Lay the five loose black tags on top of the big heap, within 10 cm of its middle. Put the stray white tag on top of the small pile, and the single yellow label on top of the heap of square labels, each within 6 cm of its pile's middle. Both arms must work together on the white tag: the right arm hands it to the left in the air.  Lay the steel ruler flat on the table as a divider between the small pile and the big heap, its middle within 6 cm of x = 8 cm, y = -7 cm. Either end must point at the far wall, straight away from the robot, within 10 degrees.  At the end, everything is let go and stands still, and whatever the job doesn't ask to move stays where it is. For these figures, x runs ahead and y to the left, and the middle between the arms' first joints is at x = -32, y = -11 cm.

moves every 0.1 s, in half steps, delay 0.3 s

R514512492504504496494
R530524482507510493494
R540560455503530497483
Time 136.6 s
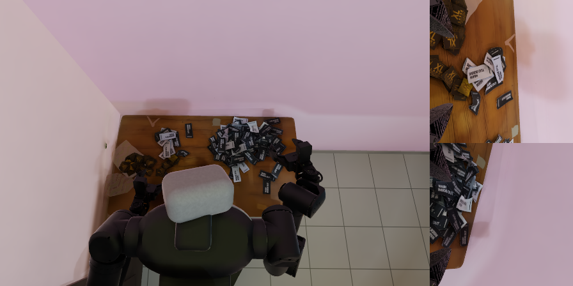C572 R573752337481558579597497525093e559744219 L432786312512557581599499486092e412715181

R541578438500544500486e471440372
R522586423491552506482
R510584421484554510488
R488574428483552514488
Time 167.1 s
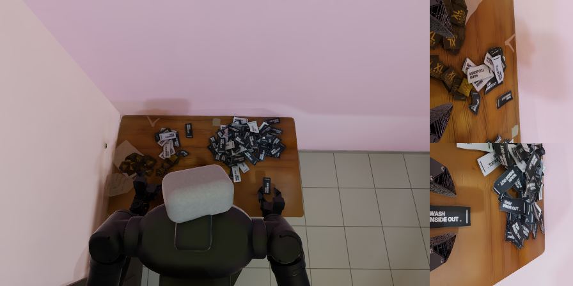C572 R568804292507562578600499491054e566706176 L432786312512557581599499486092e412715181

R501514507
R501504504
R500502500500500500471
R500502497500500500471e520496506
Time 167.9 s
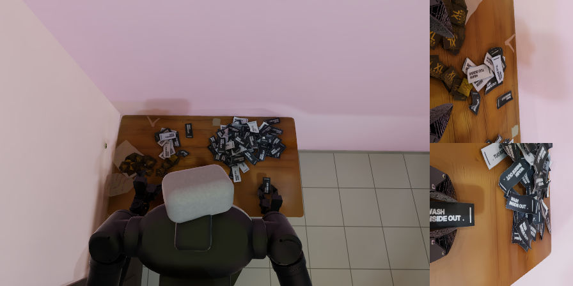C572 R568812296507561579600500491038e570713181 L432786312512557581599499486092e412715181

R501504496
R500504497
R500504497
R500504497
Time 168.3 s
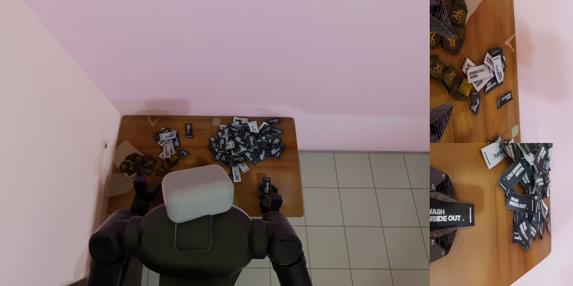C572 R568812296508561579600500490038e570713181 L432786312512557581599499486092e412715181

R500504497
R500504497
R500504497
R500504497
R500504497
R500482497
R500458497
R494426517501498501490
R488406537504494501490
R469424575506490500490
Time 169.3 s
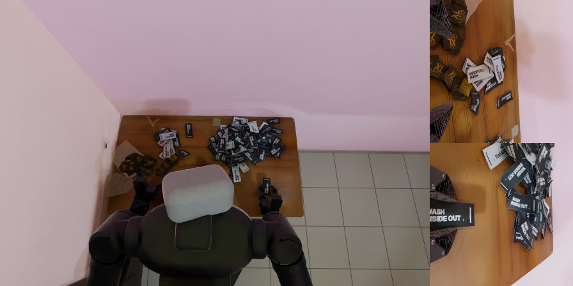C572 R568811295508562578599500490038e571712181 L432786312512557581599499486092e412715181

R455452600504486499490
R444464624506484500490
R443468628507484502490e509584575
R442470629507484502490e499586585
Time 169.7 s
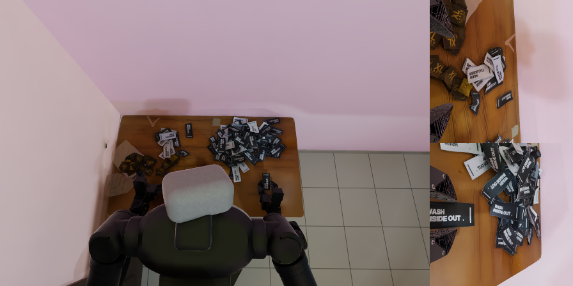C572 R564800302504564577600500495038e576709182 L432786312512557581599499486092e412715181

R442472629507484502490
R443472628507484502490
R444474624506484500490
R449482614506484500490
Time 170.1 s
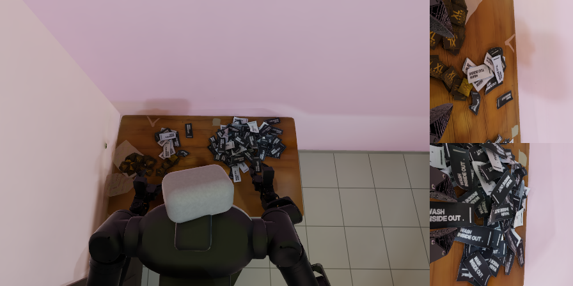C572 R553797324495564577600500506038e578725197 L432786312512557581599499486092e412715181

R453490604507486502490
R472510563506492500490e484526555
R490520530e483514522
R496516507501500501517
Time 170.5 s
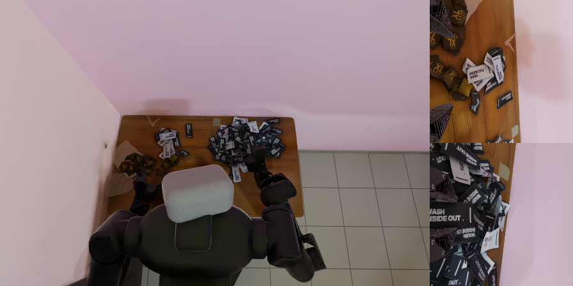C572 R542796345486563576599501517038e578736216 L432786312512557581599499486092e412715181

R500500506501500499517
R498490507503500500514
R498490507503500500506
R498490507
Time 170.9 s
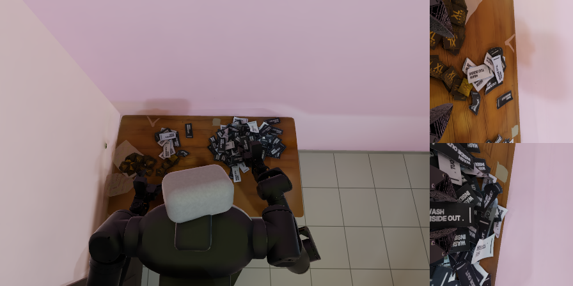C572 R540800350485563576598500520044e575739222 L432786312512557581599499486092e412715181

R498490507
R500492506
R501494504
R501496501
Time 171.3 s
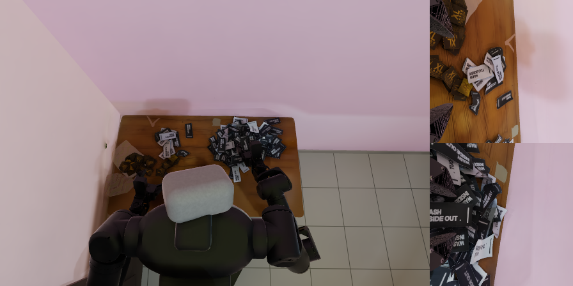C572 R540799351485562577598500520054e575739222 L432786312512557581599499486092e412715181

hold
hold
hold
hold
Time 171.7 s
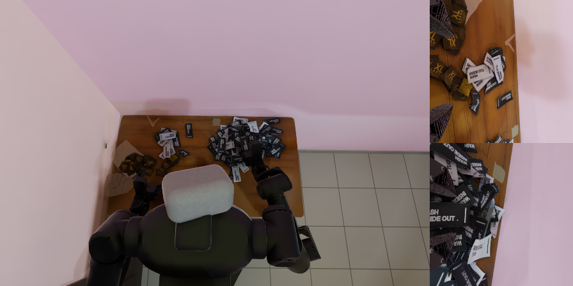C572 R540798351484562577598500520054e576739223 L432786312512557581599499486092e412715181

R492476497500496500500
R483448497500492500500
R434458492500470497500
R387486484497450494500
R363508474494440494500
R363508477496438496500
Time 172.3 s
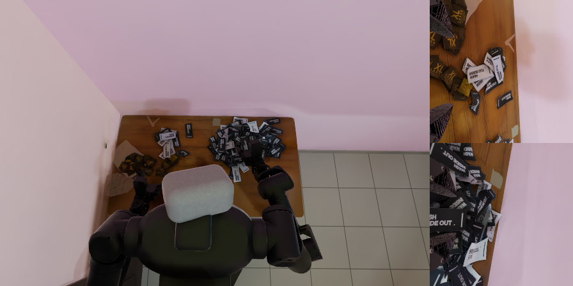C572 R536793350480562576597500525054e578738224 L432786312512557581599499486092e412715181

R367514475494440494500e503502586
R366514477496440493500e487506593
R360510477496440493500
R363510477496440493500
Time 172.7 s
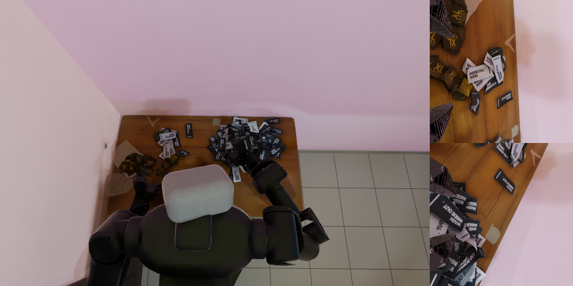C572 R513793346457565563582499558054e584737235 L432786312512557581599499486092e412715181

R369508480496442496500
R374510480496444496500
R404510487497456494500
R431506492499470496500
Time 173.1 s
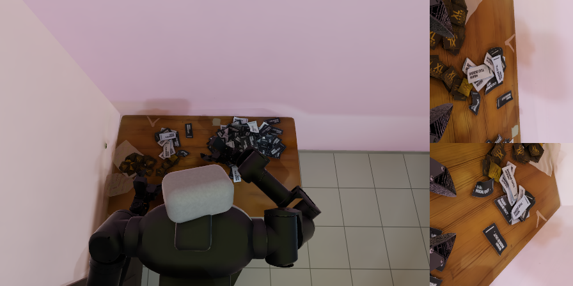C572 R486796340438569537550499587054e581737255 L432786312512557581599499486092e412715181

R469504497500486497500e473500524
R489502500
hold
hold
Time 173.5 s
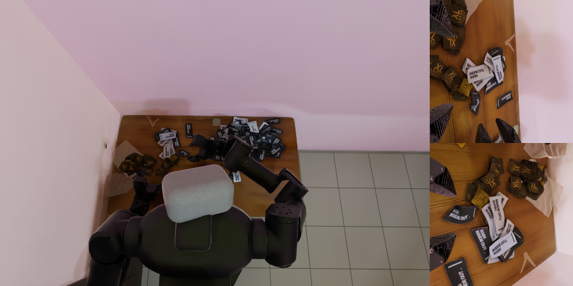C572 R466798336432572514521500598054e571735272 L432786312512557581599499486092e412715181

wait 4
R492522500
R483546503
R479564498
R479566498
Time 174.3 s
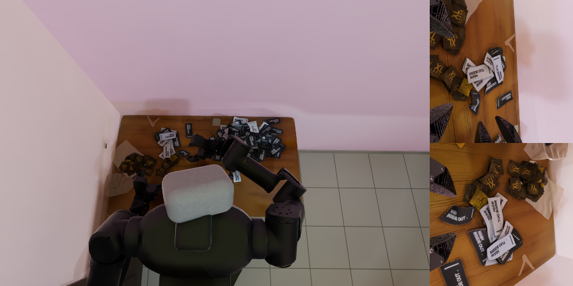C572 R464798337432572513519500598054e569736273 L432786312512557581599499486092e412715181

R484552498
R493538498
R499518501500500500471
R500506500500500500471
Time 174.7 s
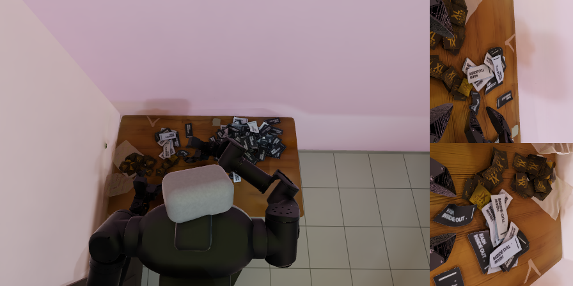C572 R460808337431571513519500598054e564738273 L432786312512557581599499486092e412715181

R500500500500500500478
R501502499499500499489
R501502499499500499489
R501502499500500500489
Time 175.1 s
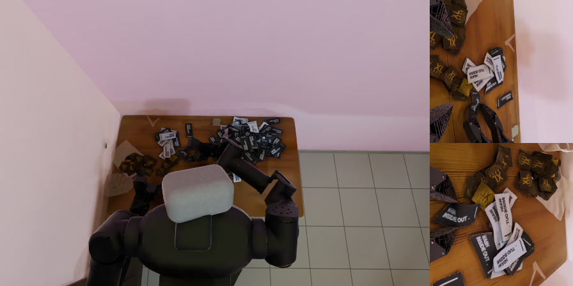C572 R459812337431571513519500598038e562738273 L432786312512557581599499486092e412715181

hold
hold
hold
hold
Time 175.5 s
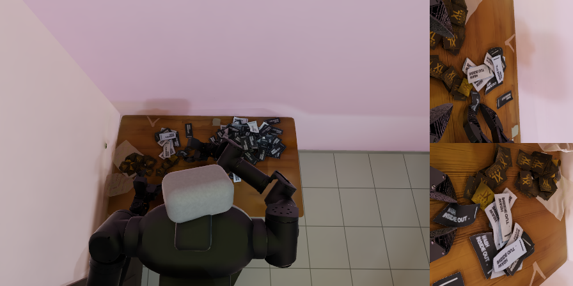C572 R459812337431572513519500598038e562738273 L432786312512557581599499486092e412715181

R501476501
R501450501
R507416507501502501490
R517398509501504501490
R561422516503514503490
